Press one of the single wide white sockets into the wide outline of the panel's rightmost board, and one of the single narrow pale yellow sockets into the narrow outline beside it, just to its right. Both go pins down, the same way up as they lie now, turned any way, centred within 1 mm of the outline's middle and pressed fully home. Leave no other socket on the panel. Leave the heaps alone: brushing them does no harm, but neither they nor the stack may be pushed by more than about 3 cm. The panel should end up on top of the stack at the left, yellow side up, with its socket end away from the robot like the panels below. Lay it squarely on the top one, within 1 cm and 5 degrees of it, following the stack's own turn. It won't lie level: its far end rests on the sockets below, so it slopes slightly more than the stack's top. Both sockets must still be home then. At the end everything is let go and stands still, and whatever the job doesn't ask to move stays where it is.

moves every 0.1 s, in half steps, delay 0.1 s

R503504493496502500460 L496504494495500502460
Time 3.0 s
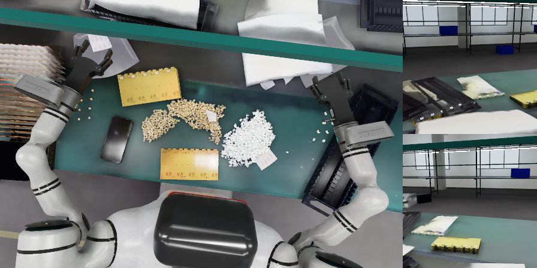C587 R583670300483526595598499518065e565664183 L426670320536525590593501463064e414662198

R506506487489502500460 L493506486490498502460
R512516472479502498469e541484472 L484514471480496506466
R516522463471504496487e554476467 L478522460473496508485e450474480
R527524453466508494500 L471524452468496512494e441468485
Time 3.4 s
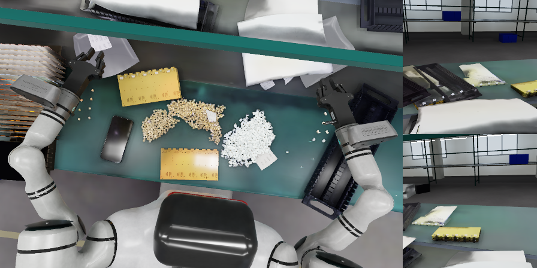C587 R585672295485538591599503515022e570661181 L424673315533537587594497466019e409659196

R524526449463506495500 L467526446463496514500
R525528448461506494500 L464524447463496514500
R526524450461506494500 L466524448466496513500
R524522449463504495500 L468522449466496513500
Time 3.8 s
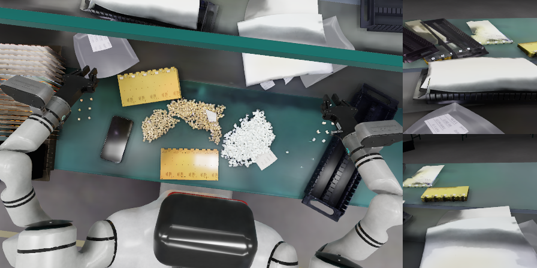C587 R589678285490563577600506508021e582655180 L417678304526562574595495471018e397652197

R526520450463504495500 L468522449464494513500
R526520450463506495500 L468520449463496514500
R525520452463506495500 L468520449464496513500
R522522450460506496500 L470520450465496511500
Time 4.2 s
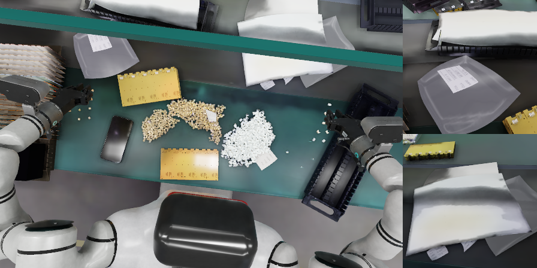C587 R594683274495582558600506501021e593648185 L410683292517581556597495477018e387644203

R523520451462506497500 L470522448462496512500
R523520451462504497500 L470520448462496512500
R522522449461506498500 L470520450465496511500
R520518454466506498500 L471518452466496509500
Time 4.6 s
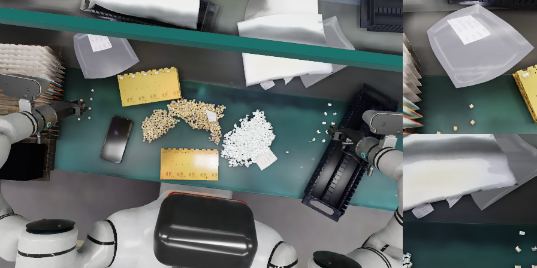C587 R598688263498595532600504494021e601641193 L404688281509594532598497482018e382636212

R518514460470504498500 L475516457470496509500
R513510471477502499500 L482510470479496508500
R510508476481502498500e520466513 L487508475482498505500
R509508480483504499500e518466508 L487508479485498504500
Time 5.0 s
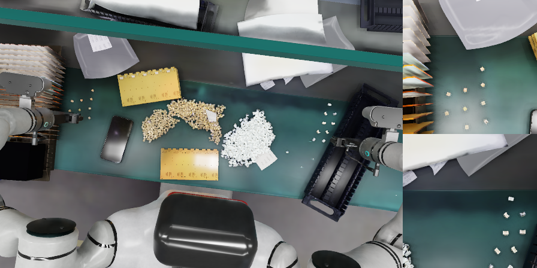C587 R601692256499599514600502491021e604636198 L400691274504599514599499485018e380632218

R512504483487502499500 L488506482486498503500
R507504488489502500500 L491504485488498502500e492478509
R506506487489502500500 L492504488492498503500e489476506
R503502493e511480500 L494502493
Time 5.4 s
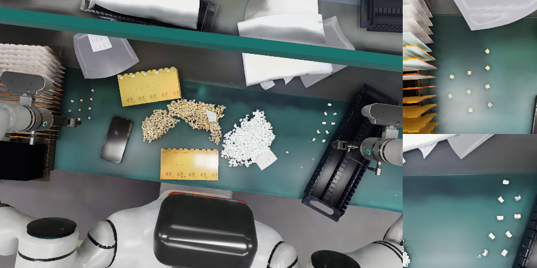C587 R602693253500600506599501489021e606631200 L398693270501600506599499487018e379630220

R504502491494500499500e512476498 L494502493495500502500
R507504488492502499500 L494504489490500502500
R507504490492502499500 L494504489490498502500
R502502494 L498502495e494484504
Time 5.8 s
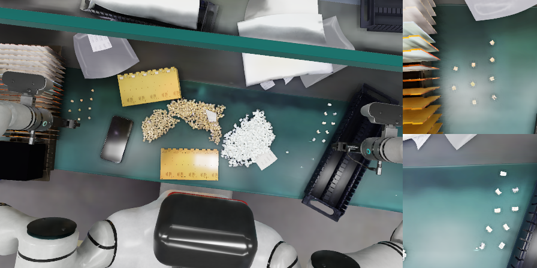C587 R603694251500600501599500488021e608629201 L397694268500600501599500488018e378628221

Le492484499
Re505488498
Re506488496
hold
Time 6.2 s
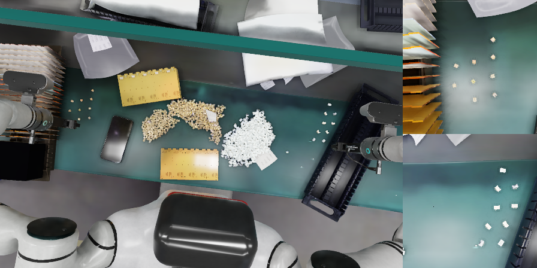C587 R604693251501600500599499488021e608628201 L397694268500600500599500488018e378626222

hold
hold
R498506499499504502500 L501504503500496500500
R497510503499510502500 L504508506500492500500
R491518507500520500500 L511518516500484500500
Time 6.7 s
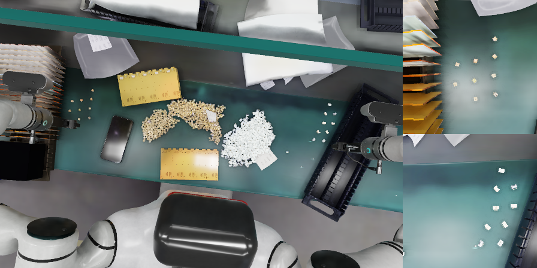C587 R603694250500600499599500484021e608628201 L397695268500600500600500492018e378627223

R487524510501526498500 L516526524501476498500
R483530514502528501500 L518530530503472499500
R482534516502532501500 L520532530502470501500
R483534514500534500500e490518509 L522534529500470500500
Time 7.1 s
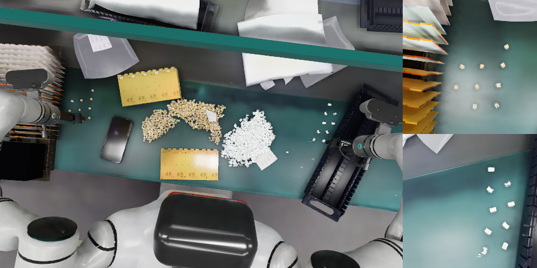C587 R601700252500600500592500462021e605632203 L399701273499600500599501513018e381631226

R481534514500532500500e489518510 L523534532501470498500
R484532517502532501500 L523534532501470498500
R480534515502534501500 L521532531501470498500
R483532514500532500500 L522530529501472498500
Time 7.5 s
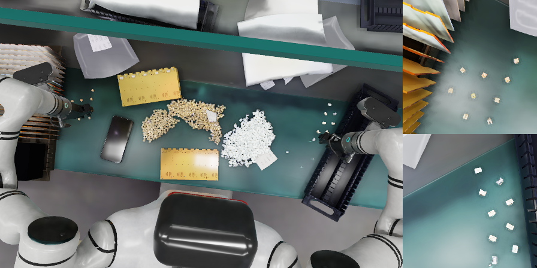C587 R598707255500600500579500439021e603637204 L403708279500600500593500537018e386636231

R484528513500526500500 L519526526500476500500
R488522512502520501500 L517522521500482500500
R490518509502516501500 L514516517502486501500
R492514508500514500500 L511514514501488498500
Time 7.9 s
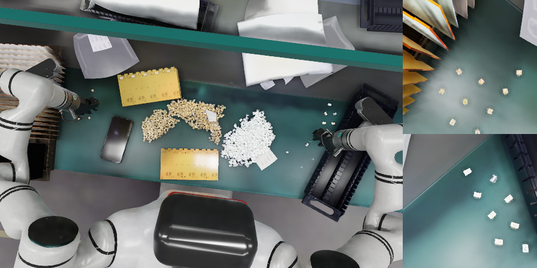C587 R595712257500600500567500426021e600641206 L405712283499600500586501551018e390639234

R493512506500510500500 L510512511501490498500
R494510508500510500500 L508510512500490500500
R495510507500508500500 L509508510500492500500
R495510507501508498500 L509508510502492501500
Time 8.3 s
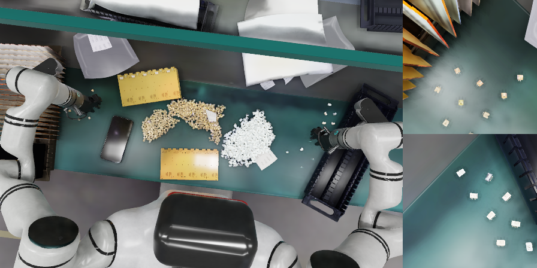C587 R594715257500600499562500421021e598642207 L406715285500600500582501558018e392640236

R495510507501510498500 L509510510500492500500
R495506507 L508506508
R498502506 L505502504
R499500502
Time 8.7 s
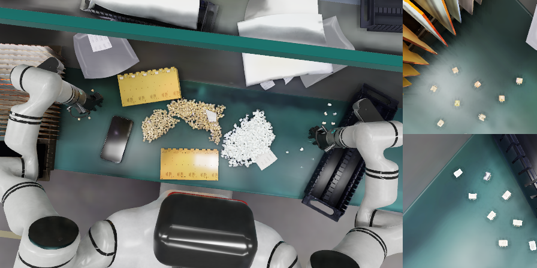C587 R593716258500600499558499419021e597643207 L407716286500600499579501561018e393641237

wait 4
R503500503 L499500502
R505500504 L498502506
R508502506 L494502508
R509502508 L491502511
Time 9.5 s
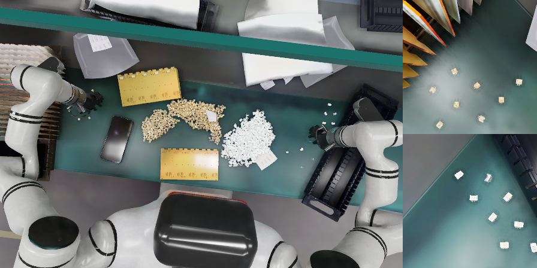C587 R594716259500600500558499419021e597643208 L407717286500600499579501561018e393641237

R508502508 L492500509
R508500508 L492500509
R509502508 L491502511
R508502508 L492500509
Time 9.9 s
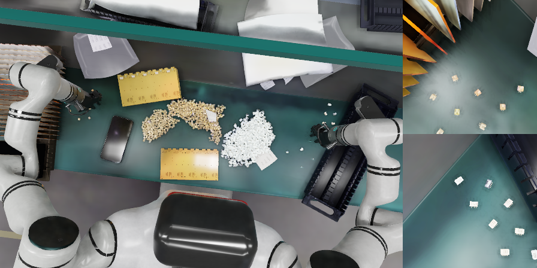C587 R596717260500600499558499419021e597643209 L405717288500600499579501561018e393640238

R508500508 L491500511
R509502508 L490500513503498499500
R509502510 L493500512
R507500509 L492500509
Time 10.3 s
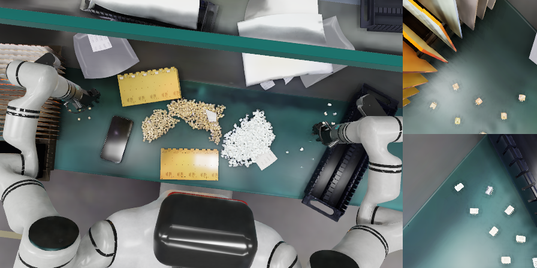C587 R597718261500600499558499419021e598642210 L403718290500600500579500561018e393639239

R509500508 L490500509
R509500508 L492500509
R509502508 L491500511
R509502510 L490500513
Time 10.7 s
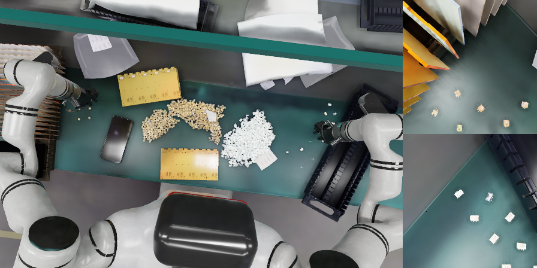C587 R599718262501600499558499419021e598641211 L401719291500600500579500561018e393639240

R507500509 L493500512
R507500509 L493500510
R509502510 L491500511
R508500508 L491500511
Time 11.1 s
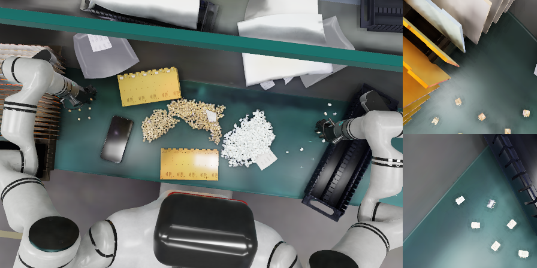C587 R601719264501600499558499419021e598641212 L400719293500600500579500561018e394638241

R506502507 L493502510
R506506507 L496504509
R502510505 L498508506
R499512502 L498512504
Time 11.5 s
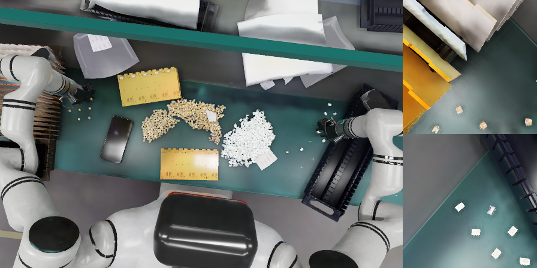C587 R602720265501600500558499418021e597641213 L398720294500600500579500562018e394638242

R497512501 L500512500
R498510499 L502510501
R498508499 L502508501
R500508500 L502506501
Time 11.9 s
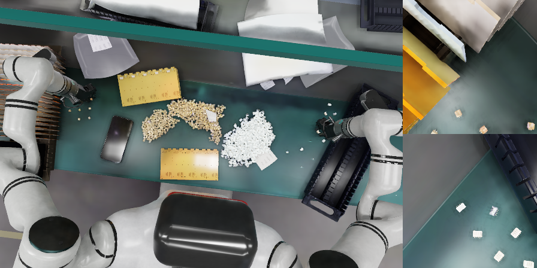C587 R602722265501600500558500419021e597641213 L398723294500600500579500562018e395639242

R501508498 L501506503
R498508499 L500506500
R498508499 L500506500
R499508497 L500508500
